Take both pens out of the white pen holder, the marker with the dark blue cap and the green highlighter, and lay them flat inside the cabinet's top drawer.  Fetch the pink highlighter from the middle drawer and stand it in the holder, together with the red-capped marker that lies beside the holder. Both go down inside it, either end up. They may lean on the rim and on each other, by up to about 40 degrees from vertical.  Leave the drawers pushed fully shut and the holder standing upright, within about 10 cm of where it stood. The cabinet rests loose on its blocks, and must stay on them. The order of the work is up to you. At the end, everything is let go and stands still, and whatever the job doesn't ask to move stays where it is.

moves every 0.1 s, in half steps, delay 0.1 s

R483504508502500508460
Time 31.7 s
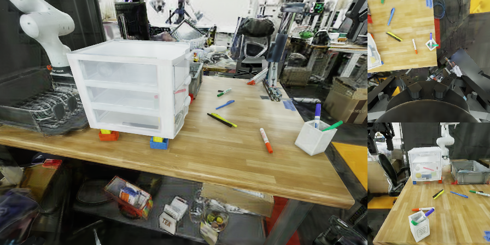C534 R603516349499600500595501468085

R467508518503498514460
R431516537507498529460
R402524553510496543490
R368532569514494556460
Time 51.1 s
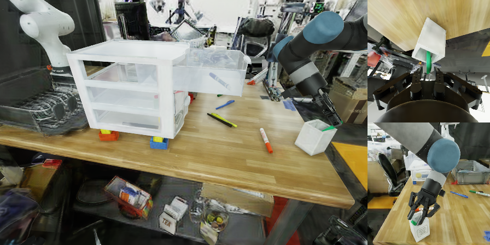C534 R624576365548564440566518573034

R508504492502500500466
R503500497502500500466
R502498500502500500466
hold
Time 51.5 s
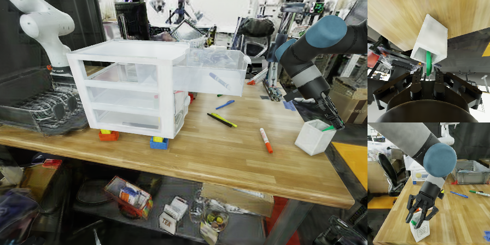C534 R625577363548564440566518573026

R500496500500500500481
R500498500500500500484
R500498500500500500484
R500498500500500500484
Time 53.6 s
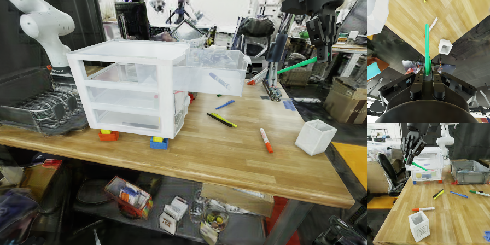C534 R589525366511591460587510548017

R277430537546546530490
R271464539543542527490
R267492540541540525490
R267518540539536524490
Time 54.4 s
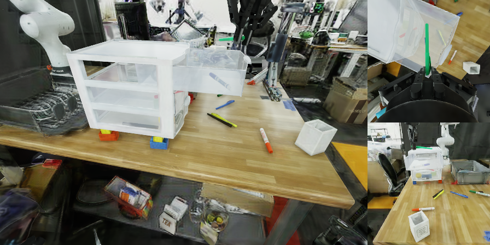C534 R536520376484599496596517520017

R395630515513514509490
R438634507508508506490
R466632502503504503490
R484612500
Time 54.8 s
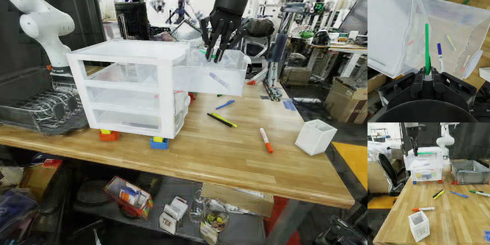C534 R522533378479598504597520515017

R491592498
R495564497
R495542497
R495526497500500500518
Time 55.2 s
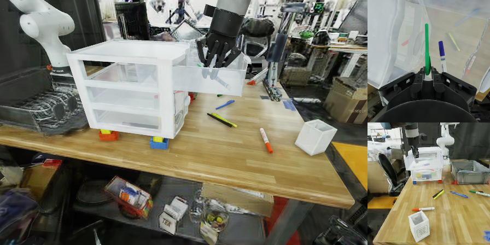C534 R520544378478597505597521514017

R498516499500500500518
R498512499500500500518
R498510499500500500518
R498508499500500500509
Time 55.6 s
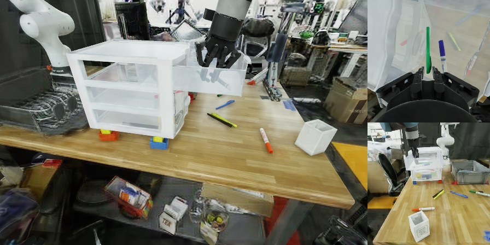C534 R520545378478597505597521514030

R498506499
hold
hold
hold
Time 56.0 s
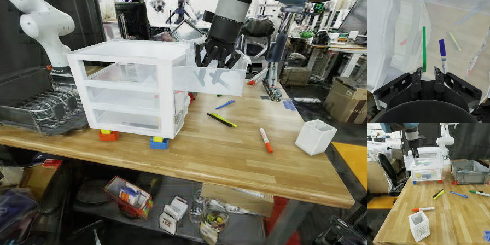C534 R520546378478597505597521514034

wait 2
R504474499
R510452498
R510404500
R510364500
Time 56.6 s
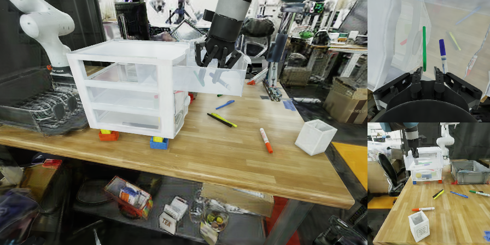C534 R520545378478597505597521514034

R549354500500504516466
R588358499499508531466
R637386498498514550466
R674416497498518562467
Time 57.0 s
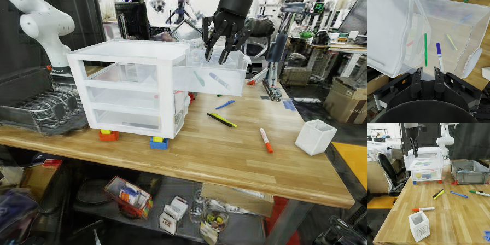C534 R525530378473596505596526512026

R698440495499520572481
R711454495498522577500
R707480497500524584500
R700502503499526591500
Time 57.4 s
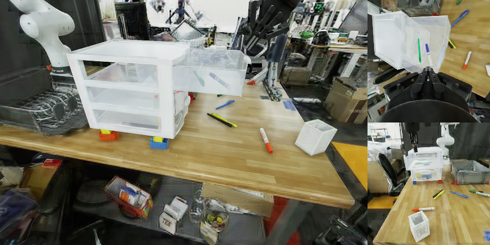C534 R548522378448585506586552504001

R638558516499526591500
R577606529501526588499
R513638538500524578499
R471658542502522567499
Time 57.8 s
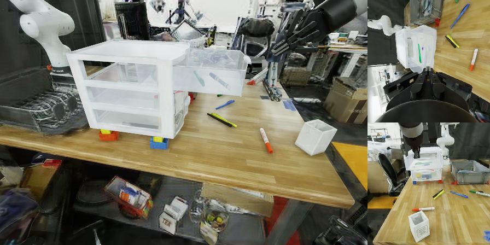C534 R566527379422561511561579496001

R435626536502516549499
R410590530500510533499
R404552521500506518499
R405526517500502510499
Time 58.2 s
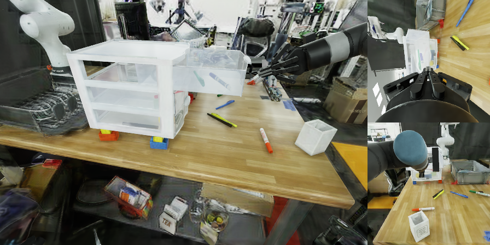C534 R561543384412543518542590492001

R395512517
R386504521
R366500526
R349498530
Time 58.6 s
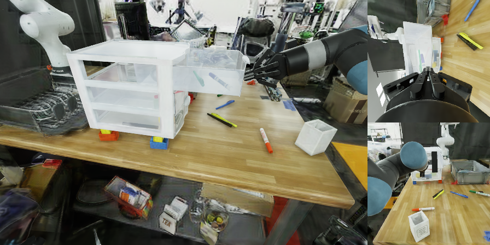C534 R548546387410540518539592492001

R337498533
R329496535
R331496534
R337496533
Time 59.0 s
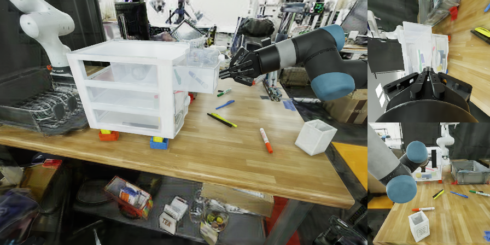C534 R529546391410540518539592492001

R365496528
R390498522
R416498518
R433498514
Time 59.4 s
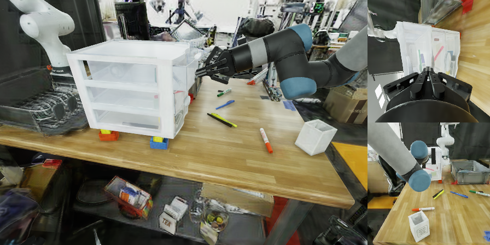C534 R512546394410540518539592492001

R455498511
R473498507
R484498504
R492498502
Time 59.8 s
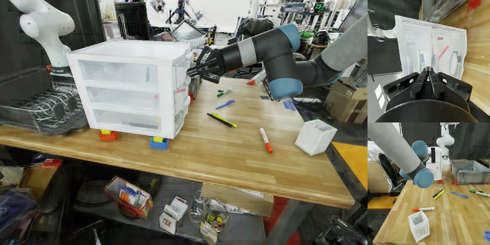C534 R506546395410539519538592492001

R496496501
R497496503
R499496502
hold
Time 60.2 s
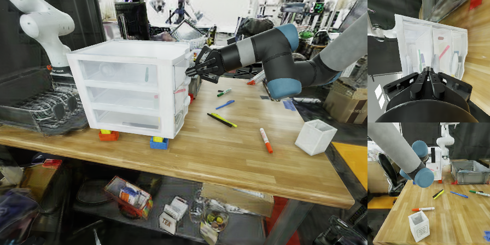C534 R505546395410539519538592492001

hold
hold
hold
R523506494500500500525
R547512491500500500525
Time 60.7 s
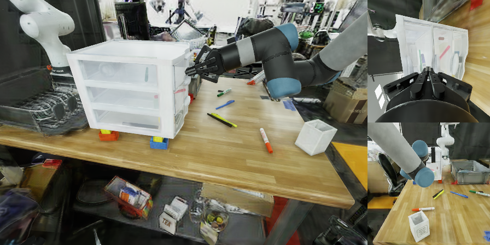C534 R505546396410539519538592492001

R549538490500500508525
R545560491502500516525
R519554495503500520511
R496542499505500519500
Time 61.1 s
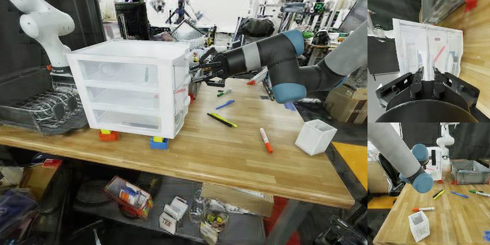C534 R510549395409537519536593492026

R478526501504500516500
R466514506502500510500
R470506505
R478504503
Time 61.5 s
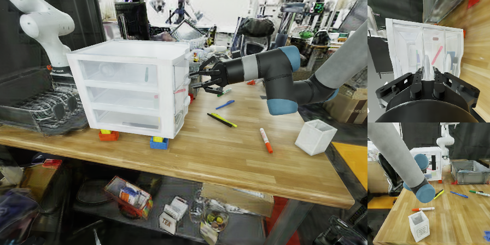C534 R508553395407530519529595494026

R488502501500500502474
R494502499500500500474
R498502499500500500474
hold
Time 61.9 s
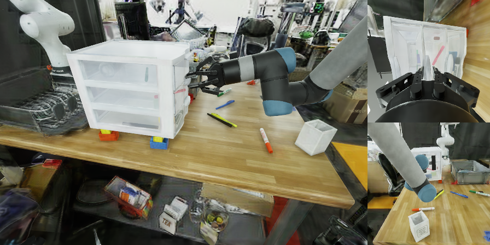C534 R506553396406529519529596494020

R500502500500500500486
R500500500500500500486
R500500500500500500486
R514500497
R525500494
R554500487
R578500483
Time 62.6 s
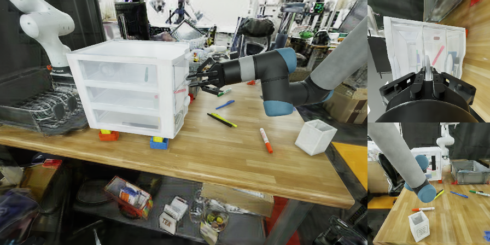C534 R507554395406529519529596494014

R607500476
R629500473
R645500469
R655500467
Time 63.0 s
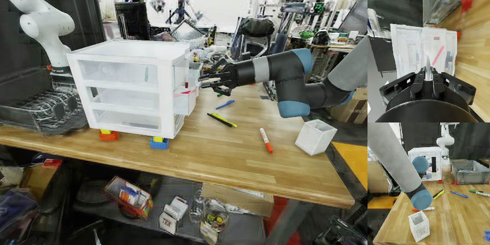C534 R519554393406529519529596494014

R658500466
R660500465
R649500468
R635500470
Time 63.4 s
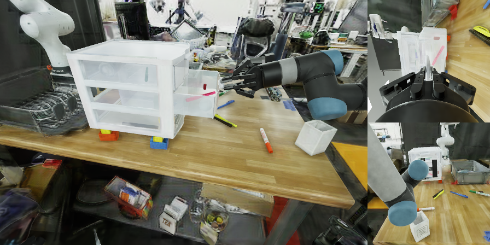C534 R537554389406529519529596494014

R611500475
R591500478
R562500485500500500520
R541498490500500500520
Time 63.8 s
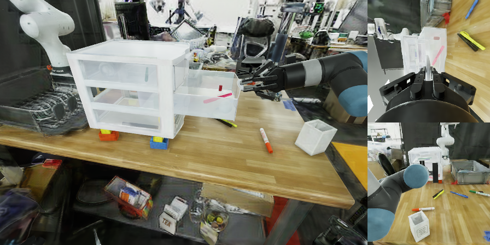C534 R551554387406529519529596494014

R523498492500500500520
R511498495500500500520
R505498497500500500511
R504498499
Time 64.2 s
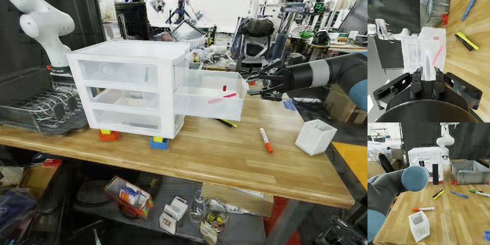C534 R555554386406529519529596494034

hold
hold
hold
hold
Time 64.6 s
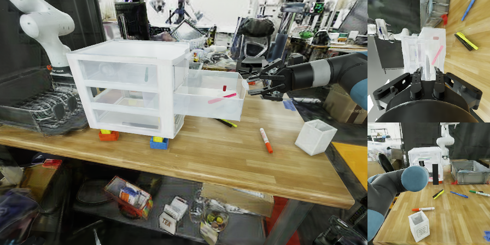C534 R555553385406529519529596494034

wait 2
R521500495
R545498489498502500500
R549472488488510484500
R546446487478520470500
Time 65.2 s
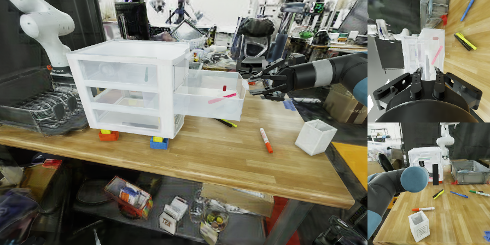C534 R557553385406530519529596494034

R530412489465532449500
R516386490455542433500
R493386496448550422500
R473392498445556417500
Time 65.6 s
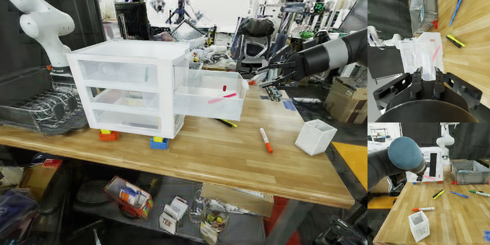C534 R561545384416549523544587478034

R442430506444558413500
R414466510444560413500
R381514518444558411500
R355550523443558409500
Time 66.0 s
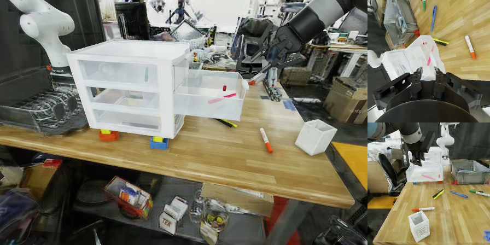C534 R556537384445580522562558447034

R349570524448554414500
R349580524452548419500
R375570518462538435500
R398560514471530447500
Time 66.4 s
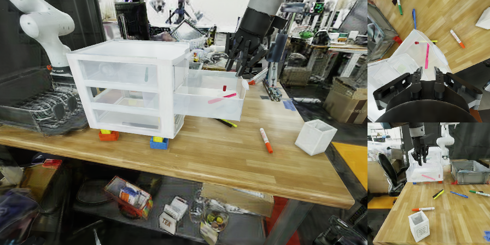C534 R539543387481598509561519423034

R432542508481520465500
R458526504489512478500
R476516502493506487500
R488508501497504495500
